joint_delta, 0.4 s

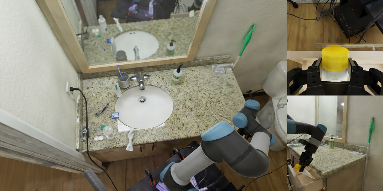R joints -271 -63 103 -113 -117 125, 522 11 3, -28 -44 -85, -85 53 0, 41. Camera -154 208 1213, 29 35 -89, 77 -64 0

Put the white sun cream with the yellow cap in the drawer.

R499517517441526486460
